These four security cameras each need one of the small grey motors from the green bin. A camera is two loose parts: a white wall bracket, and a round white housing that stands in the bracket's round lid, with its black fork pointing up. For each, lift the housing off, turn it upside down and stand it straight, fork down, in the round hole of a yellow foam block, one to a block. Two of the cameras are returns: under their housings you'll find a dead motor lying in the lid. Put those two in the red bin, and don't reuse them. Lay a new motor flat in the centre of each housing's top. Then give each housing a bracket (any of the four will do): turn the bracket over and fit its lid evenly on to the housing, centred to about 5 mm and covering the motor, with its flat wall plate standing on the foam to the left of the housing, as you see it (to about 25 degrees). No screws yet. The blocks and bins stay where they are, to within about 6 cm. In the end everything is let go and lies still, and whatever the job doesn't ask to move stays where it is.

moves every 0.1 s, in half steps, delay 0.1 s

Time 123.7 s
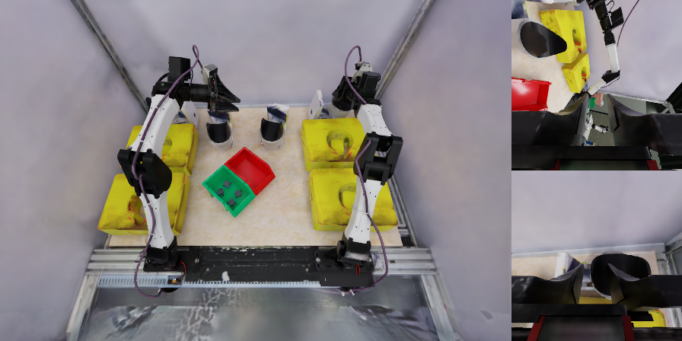C561 R587678448487539591597525503040 L480635388596525515526403496036

R499502498500500500466
R501502497498502501487
R501502497498502501488
R501502497498502501488
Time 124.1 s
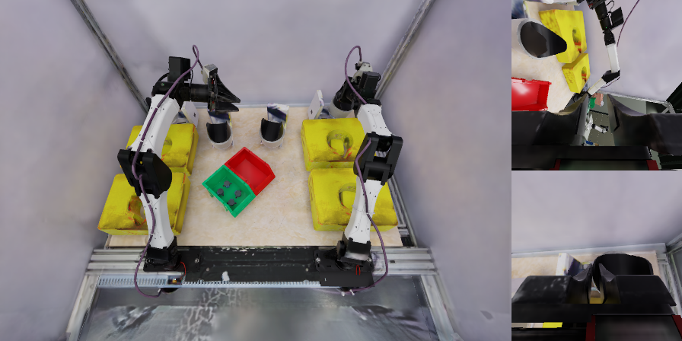C561 R586678448487538591597526503013 L480635388596525515526403496036

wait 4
R502466495506502498490
R501428491512500497490
R499406487516500498490
R499384486520500496490
R496344480528500495490
R496308478536500494490
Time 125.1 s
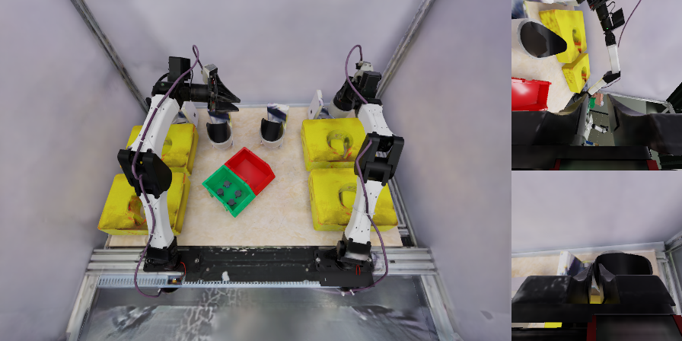C561 R586675446487539591597526503012 L480635388596525515526403496036

R482278466537504500490
R467260455533508508490
R444276441532512526490
R419298431531514539490
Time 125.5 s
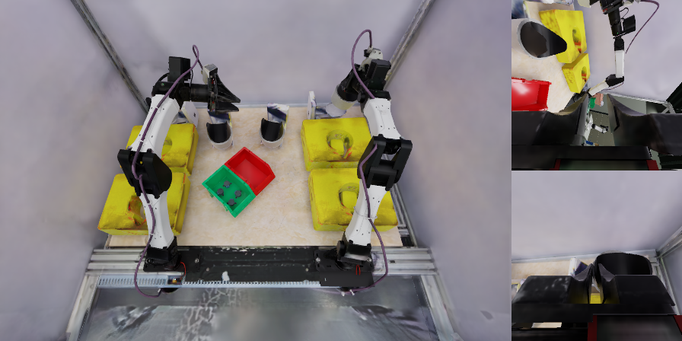C561 R585655442489531594596528502012 L480635388596525515526403496036

R397324420532512552490
R388344418532512558490
R385364417534510564490
R388374418536510569490
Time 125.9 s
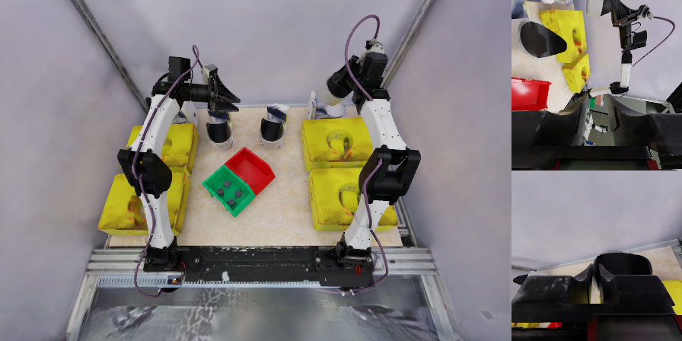C561 R568639429488524596587549499012 L480635388596525515526403496036

R389390415535508572490
R391396414537506576490
R393410411536504578490
R399420409534504581490
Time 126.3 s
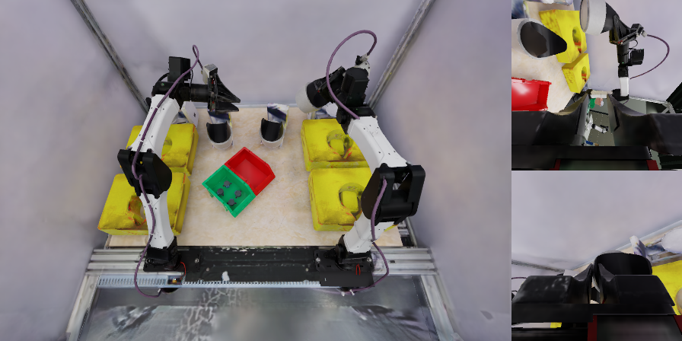C561 R548637415484517597568574498012 L480635388596525515526403496036

R407434408531504584490
R414442409530504587490
R427452409527504590490
R435460407526504593490
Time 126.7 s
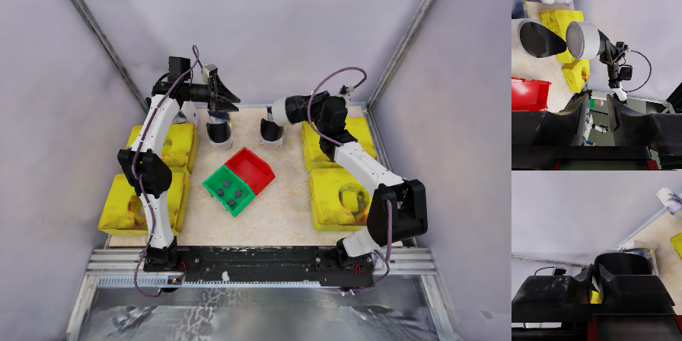C561 R531641400480510597538592499012 L480635388596525515526403496036

R447476411522504592490
R458486416517504592490
R477484436517508586490
R492478454517514581490
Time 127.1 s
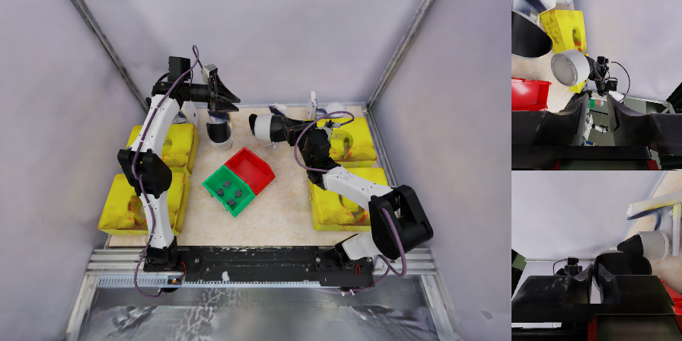C561 R519653385478506597505600495012 L480635388596525515526403496036

R508442477524514570490
R514426492527514562490
R515426500525510546490
R513434501522508532490
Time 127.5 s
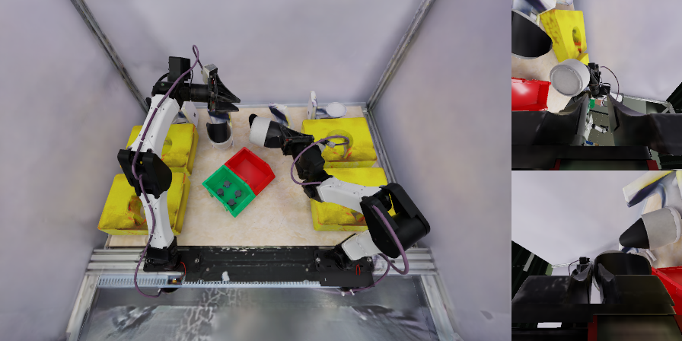C561 R518653380483498599478598498012 L480635388596525515526403496036

R506450498517504521490
R501460497515502516490
R499464498513502512490
R499466498513500512490
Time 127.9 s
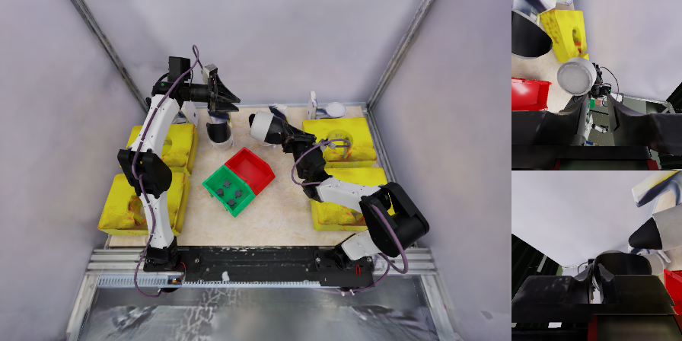C561 R519650381486494599471596502012 L480635388596525515526403496036

R499470498513500510490
R500474500509500507490
R500482500506500504490
R500488500
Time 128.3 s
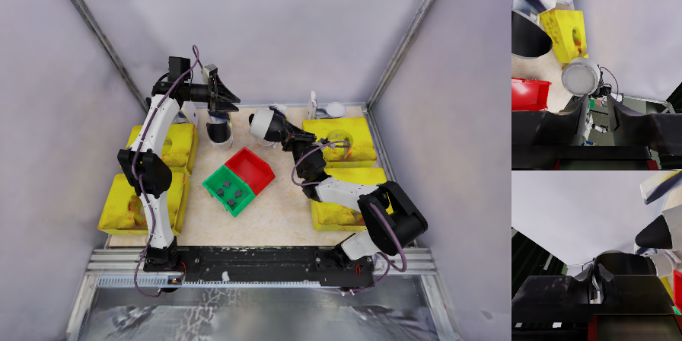C561 R519647381487489598468594506012 L480635388596525515526403496036

R500492500
R498494501
R498496501
R498496501
R498496501
R498496501
R498496501
R500496500
R500496500
R500496500
R501496502
R500496500
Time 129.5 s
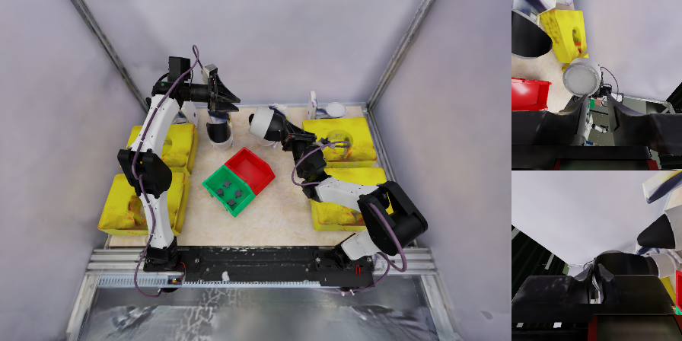C561 R519647381487488598467594507012 L480635388596525515526403496036

R500496500
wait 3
R502496499
R502496499 L512504502504486500500
R502496499 L521506504507472501500
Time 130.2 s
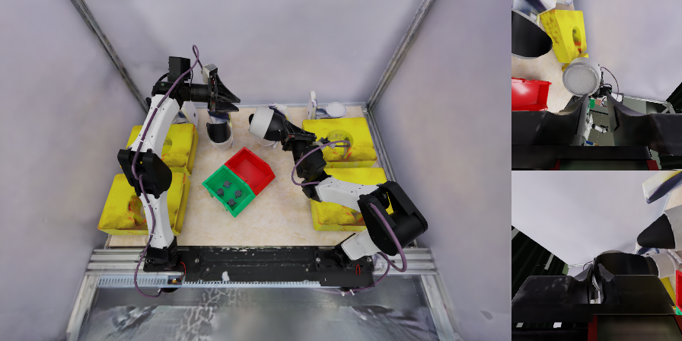C561 R519647381487489598467594506012 L480635389596525515526403496036

R502496499 L538510498507472501500
R502496499 L551482493515478500500
R502496499 L544462497520486496500
L537472496516490498500
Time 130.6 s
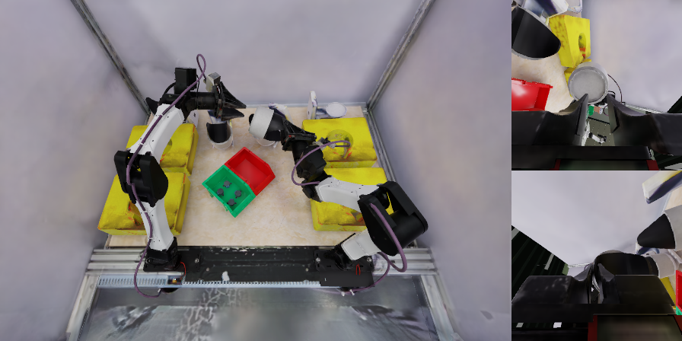C561 R519646381487489598467594506012 L485640388593527524528404501036

L526486496510492498500
L523494493506492500500
L523492489506494500500
L523486487506496500500
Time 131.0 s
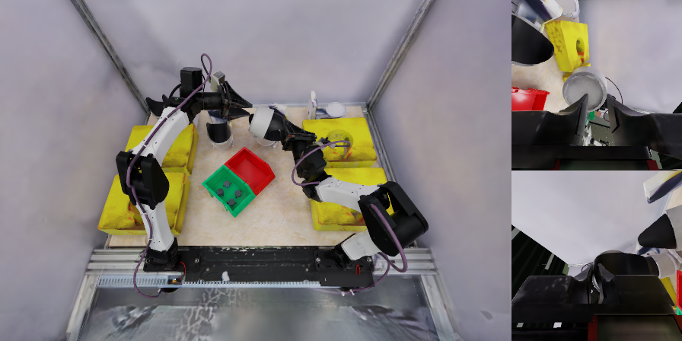C561 R519646381487488598467594507012 L489641388593526527528404499036

L520482486508498499500
L517482484508498499500
L517484484506498498500
L517486483506498498500
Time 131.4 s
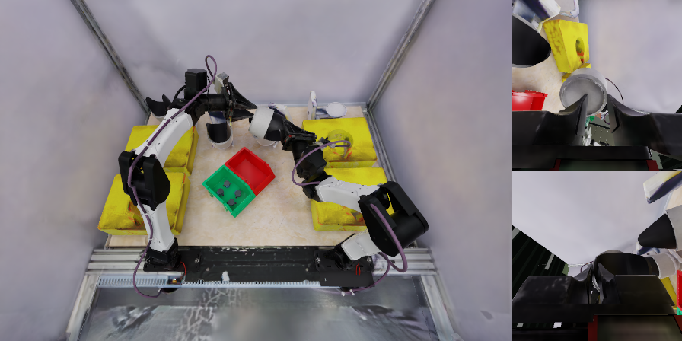C561 R519646381487488598467594507012 L493642388593526527528404499036

L513482484506498498500
L509482486506498500500
L509482484506500500500
L509482484506500500500
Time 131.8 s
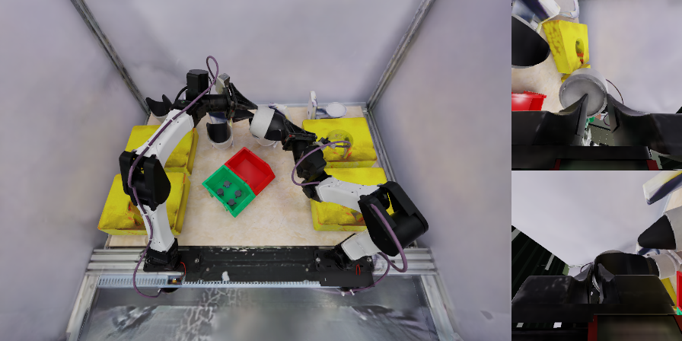C561 R520646381488488599467594507012 L493642388592526528527404499036

L509482484506500500500
L509482484
L507482484
L507486484
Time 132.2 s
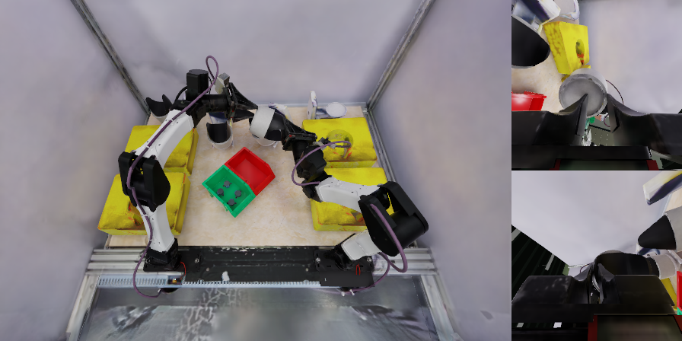C561 R520646381488488599467594507012 L494641387592526530528404498036

L504492490
R496500500 L502502495
R496500500 L503506497
L503506497
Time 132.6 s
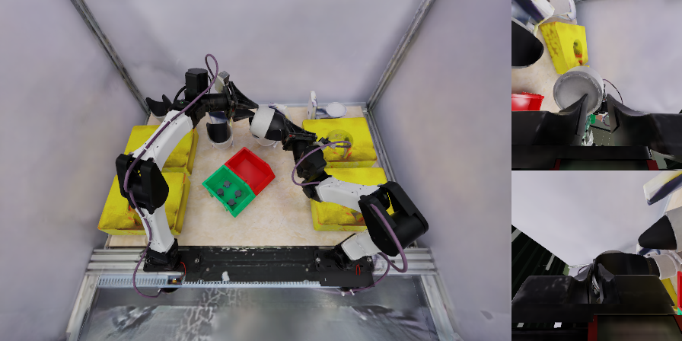C561 R520646381488488599467594507012 L494639386592525530528404496036

L501506497
L501506497
L501506497
L501506497
L501506497
L501506497
L501504497
L501504497
L501504497
L501504497
L501504497
L502504499
L502504499497502499465
L502504499497502499465
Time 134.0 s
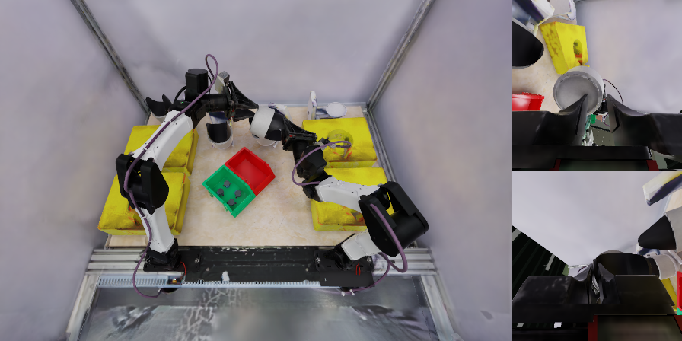C561 R520646381488488599467594507012 L494639386592525530527404496029

R496502500 L502504499497502499478
R497496497 L501508502498498501493
R497496497 L501508502498498501493
R497496497 L501508502498498501493
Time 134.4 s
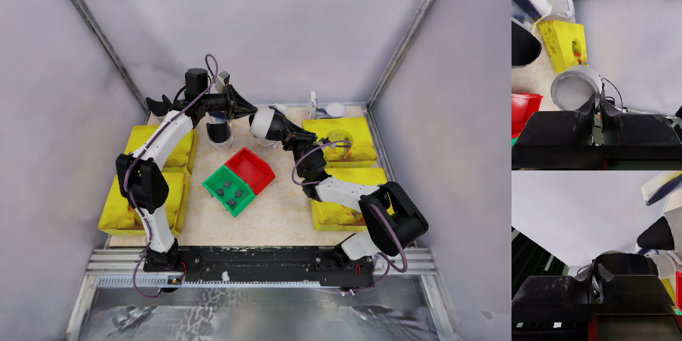C561 R520646381488489599467594506012 L494639386593524529526404496005

R497498497 L501506502
R497498499 L501506502
R497498497 L503506501
R497498497 L501506502
R497498497 L501506502
R497498497 L501506502
R497498497 L501506502
R497498497 L501506502
R497498497503498501531 L501506502
R497498497503498501531 L503506501
R497500499503500501527 L501506502
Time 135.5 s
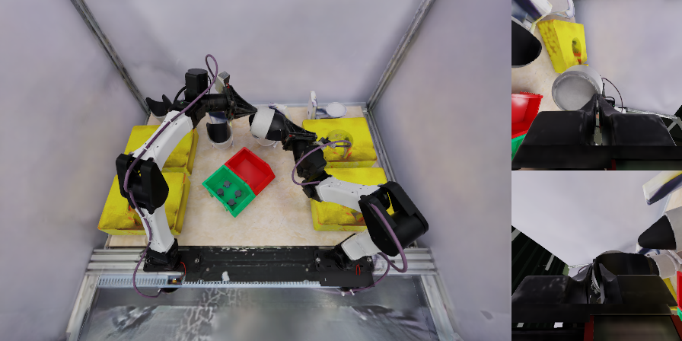C561 R519645381486487598466594507027 L495639385593524528526404497003

R508514503495504498500 L496498510
R508516503495506498500 L496498510
R506516504495504498500 L496498510
R508516503495506498500 L496498510
R508514503495504498500 L495498509
R508514503495504498500 L497498508
R521510483497504499500 L471484514504498500498
R536504462501504502500 L445470518507500501498
R528496463503490490500 L410474506506494509498
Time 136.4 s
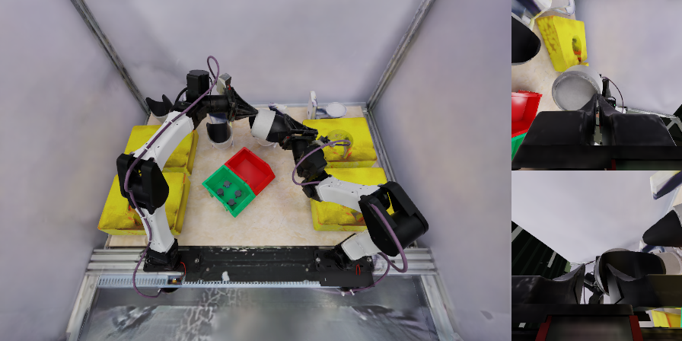C561 R519644380485486598466594508042 L495640385593525527527404498003

R514486475503476481500 L382476491505490513498
R486494501498456468500 L363484458509480529498
R482502520498448462500 L349484433516468541498
R478490520500440461500 L345488409521464552498
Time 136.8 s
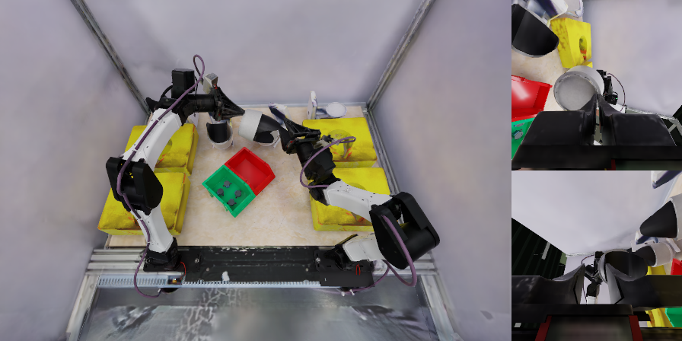C561 R519643376471488595472596504042 L481639383590531531533406501003

R468494506501430459500 L350486398523466558498
R465522493495424455500 L358494393524468559498
R470542484492422454500 L360510397520470561498
R478540478493428460500 L356528398514468563498
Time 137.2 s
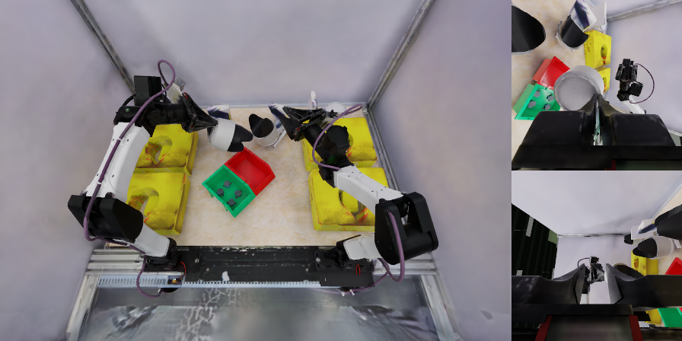C561 R517635379444488582485599505042 L459636369573548550555417499003

R484530472497436467500 L355530401511468566498
R471540475493454477493 L356530398510468567498
R461554483490470485493 L356530394508470570498
R469556493485484489495 L359530388507470571498
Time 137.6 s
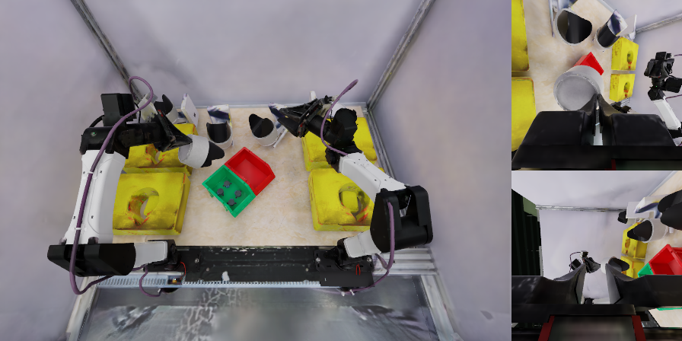C561 R514635377422495563497600504038 L440639353547562563577436505003

R481548501486494493500 L362530387503470572498
R495534504491498493500 L368532385500468571498
R503524507493502494500 L369532382497468572498
R504524509493502494500 L377534386493468569498
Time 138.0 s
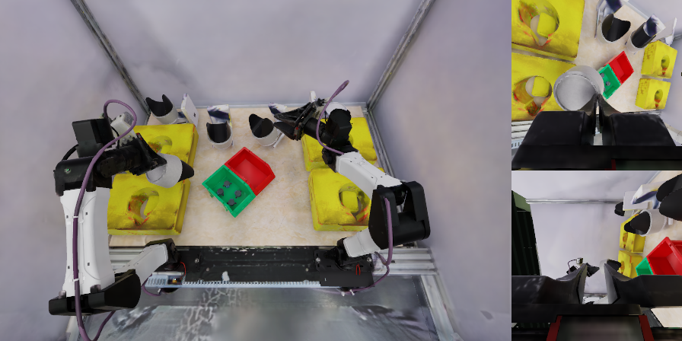C561 R511638376419498559498600501035 L421642336516569570591462517003

R504524509493502494500 L382534388491468568498
R503522507494502496500 L404534416494472556498
R505516507 L420536439498476548498
R504508505 L444534468500484532498
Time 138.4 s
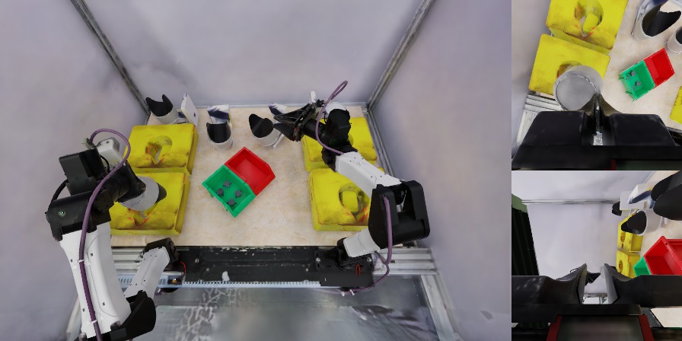C561 R511641376419501559500600499035 L408647319487570570595488530003

R503502503 L460530492501490523498
L469512508504492516498
L474496515508494514498
L475482514509494512498
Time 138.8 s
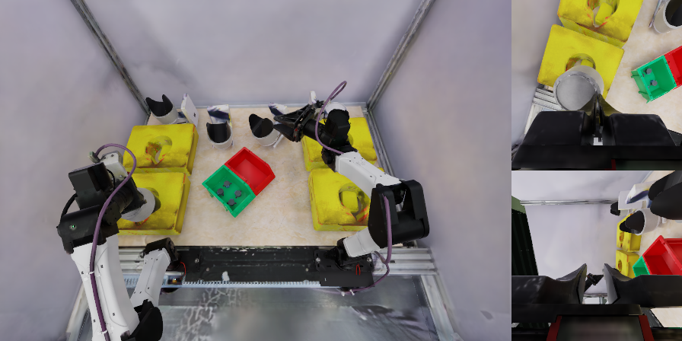C561 R511641376419502559501600498035 L405654315479572567594496534003

L479482513509496512498
L478484511506496510498
L480484510506496510498
L482484509506496510498
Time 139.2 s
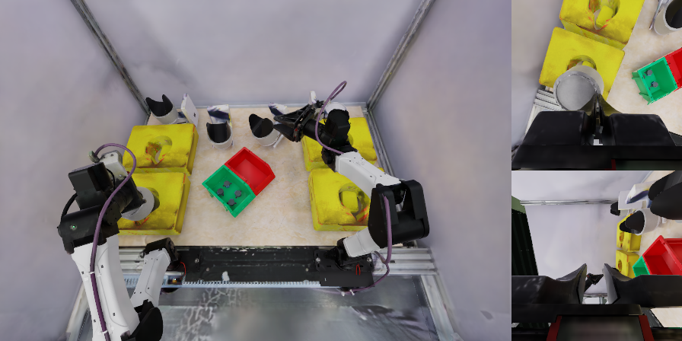C561 R511641376419502559501600498035 L404654316478570568594497534003

L488488507505496507498
L493492503
L496494501
hold
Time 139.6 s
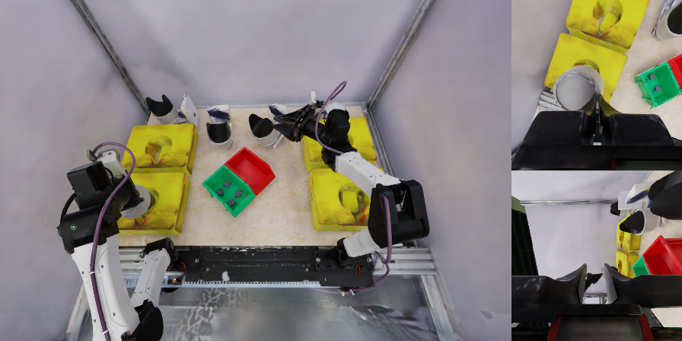C561 R511641376419502559501600498035 L402653317474568569594499535003

hold
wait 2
L496502510
L489506522498500501498
L482510535499500503498
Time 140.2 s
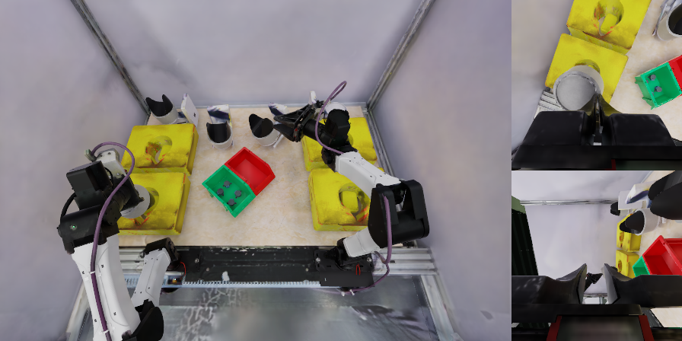C561 R511641376419502559501600498035 L402652317473568569593500536003

L481514544498502505498
L480514542
L485516527
L488518520500500504498
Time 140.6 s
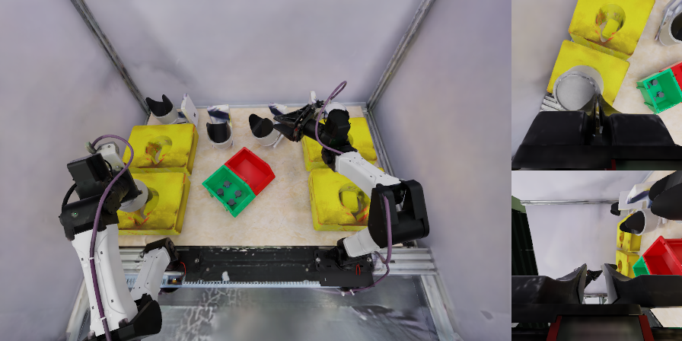C561 R511641376419501559501600498035 L399653323472568568593502536003

L489520515
L491522514
L492520512
L496518506499498503498
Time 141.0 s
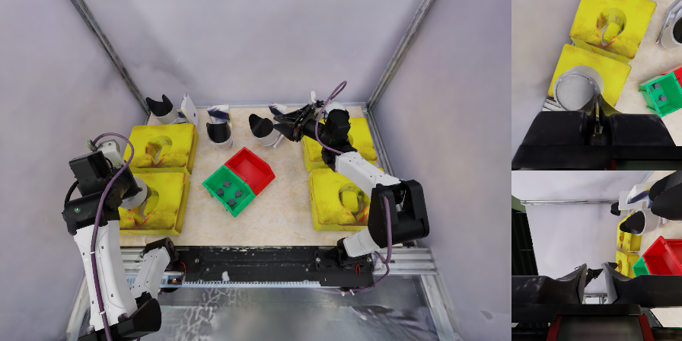C561 R511641376419501559501600498035 L397654325471566569593503536003

L497518499501498502498
L500518496503500501498
L502518495
L505514496
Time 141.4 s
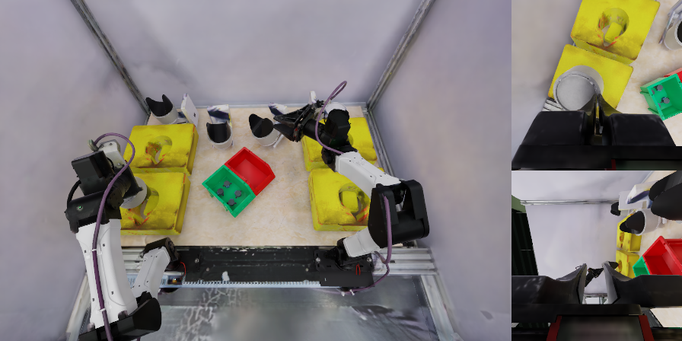C561 R511641376419501559501600498035 L396655326470566569593504537003

L504512499
L503518501
L503524503495500498498
L503522503495500498498
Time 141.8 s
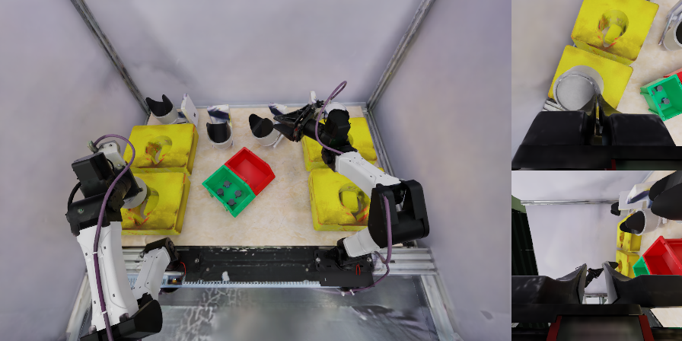C561 R511641376419501559500600498035 L396655326470565570593504537003

L503518501
L502514499
L502514499
L502514499
L504514499
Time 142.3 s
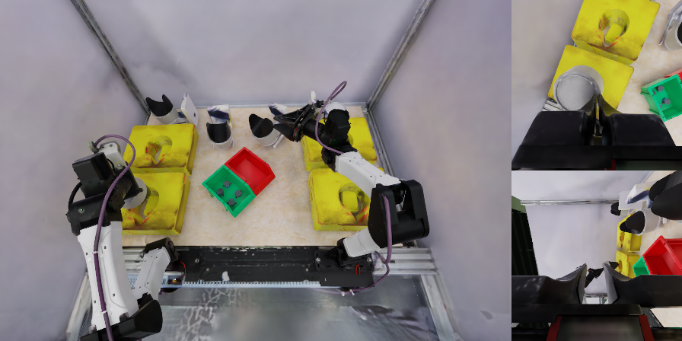C561 R511641376419501559500600498035 L396656326469565569593504537003

L503512497
L504508499
L502504499
hold
